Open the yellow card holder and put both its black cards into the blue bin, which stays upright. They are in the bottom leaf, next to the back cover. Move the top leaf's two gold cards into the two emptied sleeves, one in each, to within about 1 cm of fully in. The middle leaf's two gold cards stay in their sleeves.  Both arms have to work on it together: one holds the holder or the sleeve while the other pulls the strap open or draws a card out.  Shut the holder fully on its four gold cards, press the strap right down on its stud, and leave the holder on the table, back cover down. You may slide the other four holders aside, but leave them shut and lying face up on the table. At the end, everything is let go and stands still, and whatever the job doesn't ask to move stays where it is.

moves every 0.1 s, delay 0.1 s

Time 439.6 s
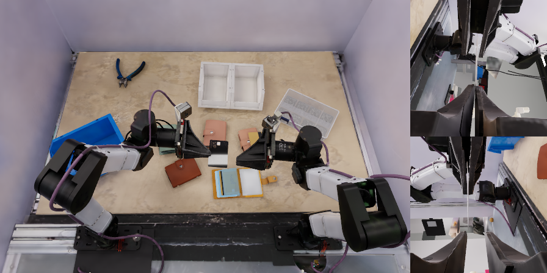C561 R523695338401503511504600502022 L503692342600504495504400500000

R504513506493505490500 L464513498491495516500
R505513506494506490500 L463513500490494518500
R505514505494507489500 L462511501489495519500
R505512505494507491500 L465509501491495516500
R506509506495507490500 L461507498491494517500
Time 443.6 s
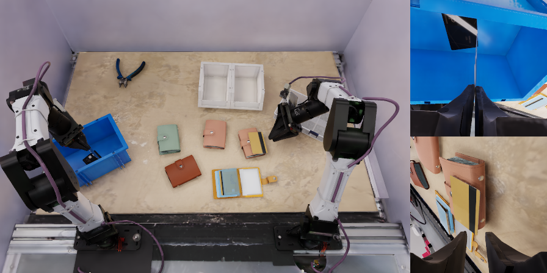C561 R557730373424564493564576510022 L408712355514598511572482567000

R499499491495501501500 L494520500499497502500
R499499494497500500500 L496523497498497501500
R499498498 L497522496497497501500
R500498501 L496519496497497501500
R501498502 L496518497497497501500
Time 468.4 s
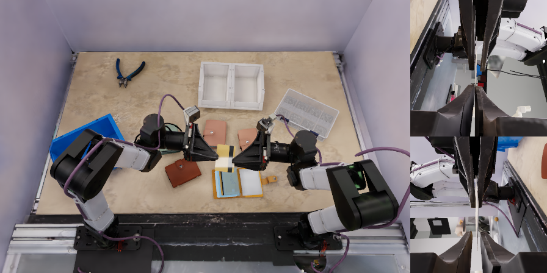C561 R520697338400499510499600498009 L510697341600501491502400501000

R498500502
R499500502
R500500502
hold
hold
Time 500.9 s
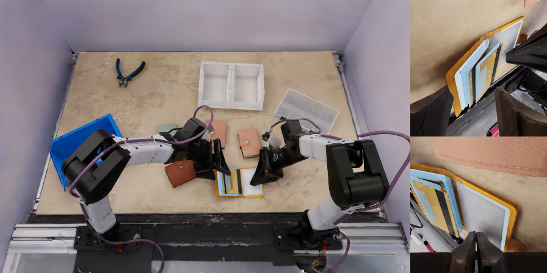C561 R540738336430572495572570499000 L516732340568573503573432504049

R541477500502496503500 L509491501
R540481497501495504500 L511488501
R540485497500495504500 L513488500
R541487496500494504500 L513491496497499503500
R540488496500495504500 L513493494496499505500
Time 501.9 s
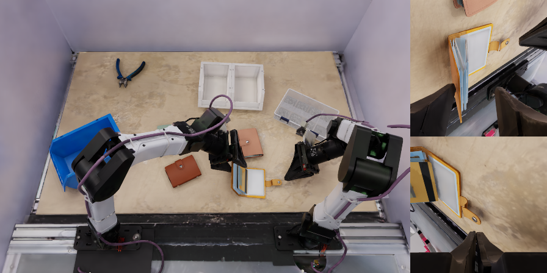C561 R566734338429570496570571501000 L529722343567574505574433499049

R497488501 L519505495495496513500
R497490502 L519507496495496513495
R497492500 L519509496495496512495
R497495500 L516515496495496511490
R497496501 L513520497495497509493
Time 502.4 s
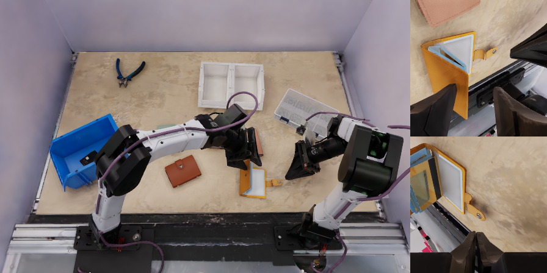C561 R566732338428569494570572502000 L540721344560580505580440499044

R498497502 L505525497496497506479
R498498503 L499526497496497503483
R499499503 L496520497497497502488
R500499502 L494518497497497499487
L491520496497497498488
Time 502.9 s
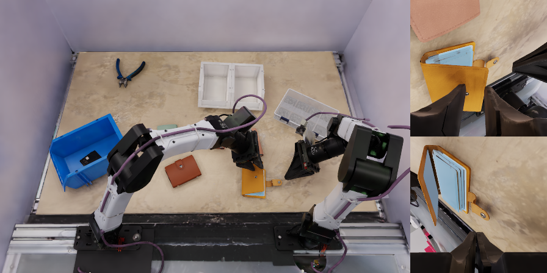C561 R565731338427568494568573502000 L544726345558582504582442500021

L490521495497498497491
L492514494497498497500
L494507497497498495489
L494503499498498493489
L492504499497498492494
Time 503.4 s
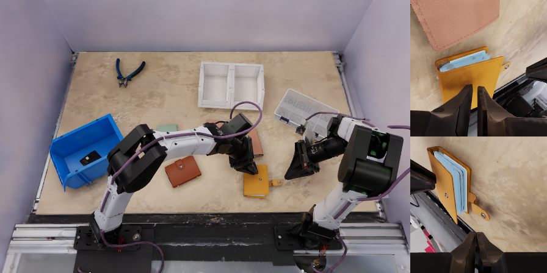C561 R565731338427568494568573502000 L542733344559580504580441500003

L492502499497498493500
L495495499498498494500
L496495499499498496500
L495495498499498498500
L494495498498498498500
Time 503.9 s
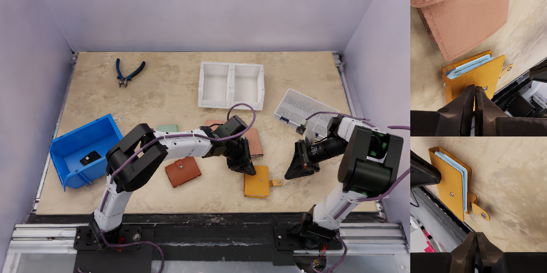C561 R565731338427568494568573502000 L542735344564577503577436501000

L493495497498498499500
L493496497498498499500
L494495497498498499500
L497495499
L499496499
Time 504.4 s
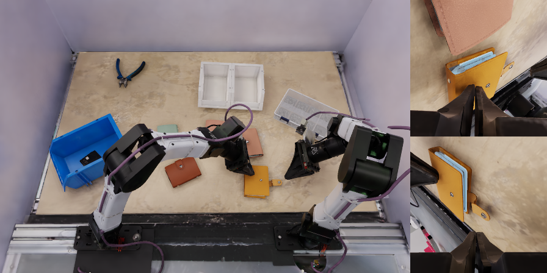C561 R565731338427568494568573502000 L540734343564577504577436503000

L500499499
L500501499
hold
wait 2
R503507498500504502500 L502504502500506499500
R505513496500508504500 L504506504500512497500
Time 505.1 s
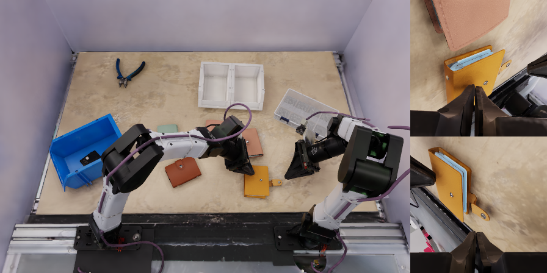C561 R565731338427568494568573502000 L540733343565576503576435504000

R504512495500507504500 L504506504500511497500
R502515492499507506500 L505509504501509498500
R499515493499505506500 L504511500501507500500
R498514492499504506500 L505510499501506500500
R497515492498503505500 L505511500501505500500
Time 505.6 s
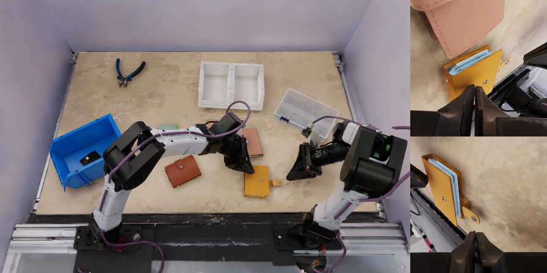C561 R568734338426567502567574498000 L540733344568574498574432499000

R496514493498501504500 L505512502501504500500
R495513494498500504500 L505511502501503500500
R494513493498500504500 L505510503501503500500
R493513493498500504500 L504509503501503501500
R493513492498500504500 L504509503501503501500
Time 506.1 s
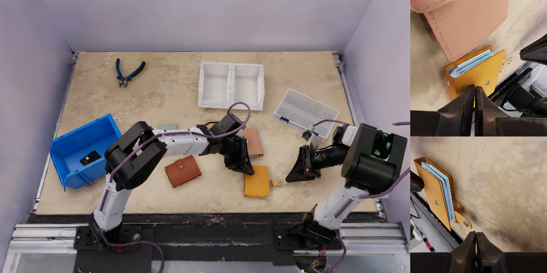C561 R568737338425566504566575497000 L540734344568573497573432499000

R494511492498500503500 L504508503502502501500
R494508492497500503500 L504508503
R494506492497500503500 L503507503
R494505492497500503500 L502507502
R495504492496500503500 L500507501
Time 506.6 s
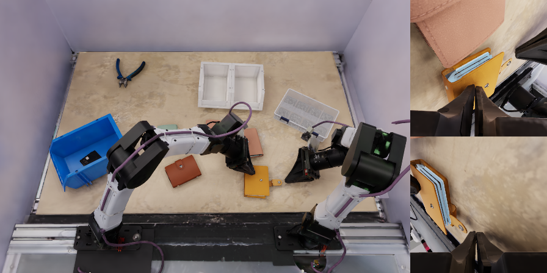C561 R568739338425566505566575498000 L542735344568573496573431497000

R494504491496500504500 L498506501
R495503492496500503500 L498506501
R496502494497500503500 L498506501
R498500498 L498506500
L498505500
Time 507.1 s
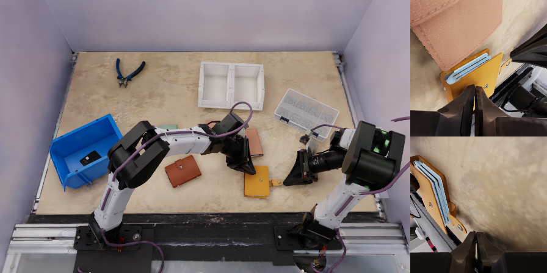C561 R566741336423564503564577495000 L542735344569573496572431496000

L498505500
L498505500
L498505500
R496499500 L498505500
R491499500 L498505500
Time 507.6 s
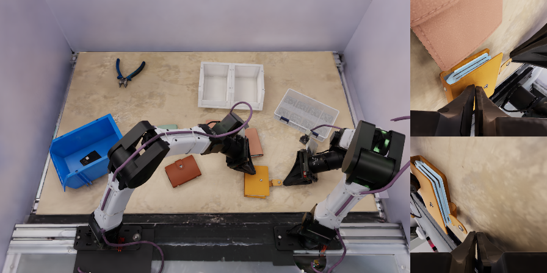C561 R566741336423563503563577495000 L542735344569573496572431496000

R487498501 L498505500
R484498501500501502500 L498505500
R485494504 L498505500
R485491505502503502500 L498505500
R485486507503503500500 L498505500
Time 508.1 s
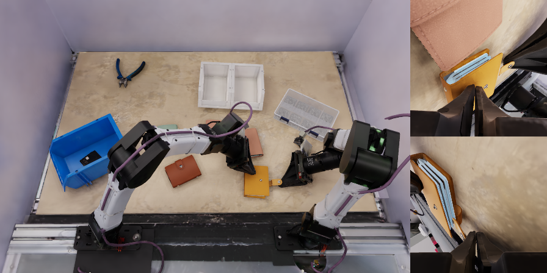C561 R562741335421562500562579495000 L542735344569573496572431496000

R485484506503503499500 L498505500
R485484506502502496500 L498505500
R485484506501503494500 L498505500
R486487505500503491500 L498505500
R487490505499504489500 L498505500
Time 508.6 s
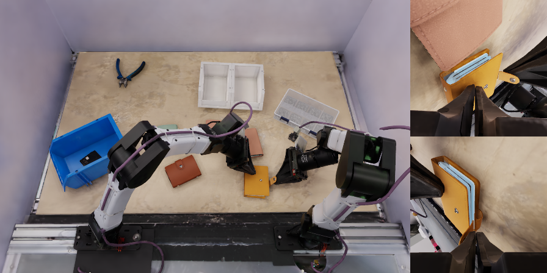C561 R556735336423564501563577498000 L542735344569573496572431496000

R490494504499504487500 L498505500
R492498504499504485500 L498505500
R494500504499504485500 L498505500
R495501504499504485500 L498505500
R497502505499505486500 L498505500
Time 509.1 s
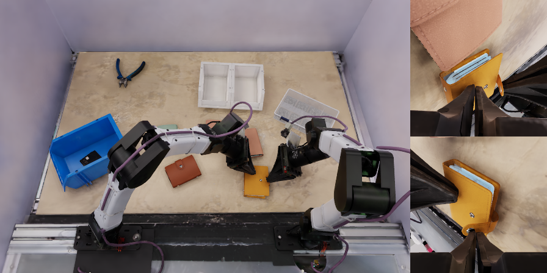C561 R551733336432573500573568498000 L542735344569573496572431496000

R498503505500505485500 L498505500
R499503506500504485500 L498505500
R499503507501504484500 L498505500
R500503508502504484500 L498505500
R501502511503504484500 L498505499
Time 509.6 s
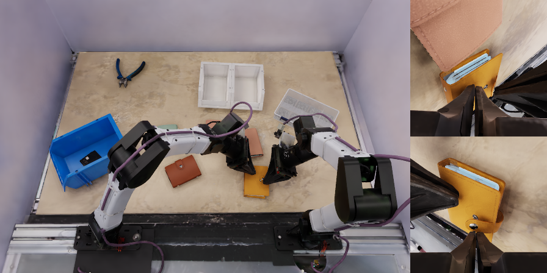C561 R548734334442581496581558496000 L542735344569573496572431496000

R503500514505505487500 L498505500
R505498516506505490500 L498505500
R506497516506505493500 L498505500
R505497516506504495500 L498505500
R504496515506503496500 L498505500
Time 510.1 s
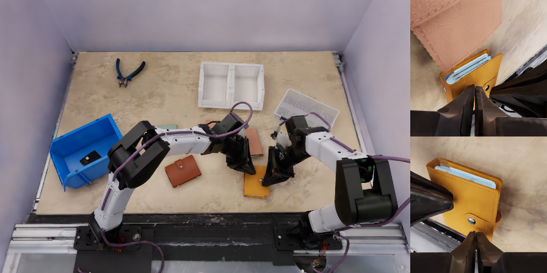C561 R548735333450586495586550494000 L542735344569572496572431496000

R503496515506503496500 L498505500
R503496513506503497500 L498505500
R502497510505502498500 L498505500
R501499506503501499500 L498505500
R500501503 L498505500
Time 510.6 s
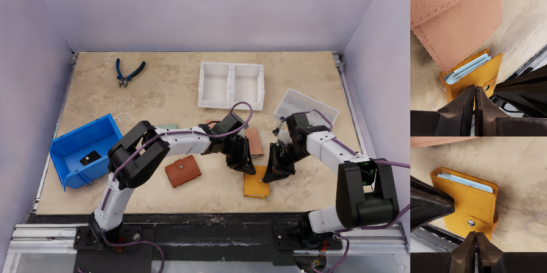C561 R549734337453588500588547493000 L542735344569572496572431496000

R500501502 L498505500
L498505500
L498505500
L498505500
L498505500
R496500500499499498500 L498505500
R492499501499499495500 L498505500
R490499501499500494500 L498505500
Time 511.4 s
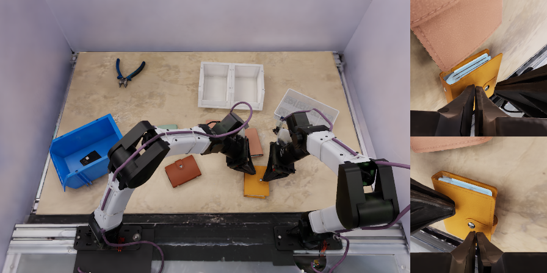C561 R548734338454589501588546495000 L542735344569572496572431496000

R491501500498501493500 L498505500
R496505499498502495500 L498505501
R498507499498503496500 L497505501
R500509499498502498500 L498505500
R500510499 L498505500
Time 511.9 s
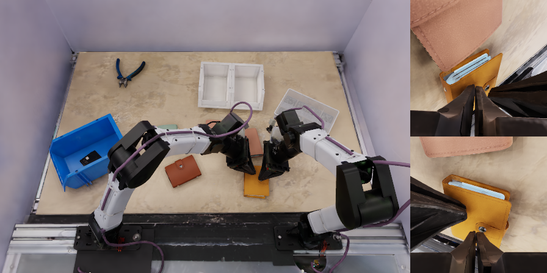C561 R545734338458591501591542496000 L542735344569572496572431496000

R501511497 L498505500
R501512496 L498505500
R501511495 L498505500
R502510493498501498500 L498505500
R502509491497501498500 L498505500
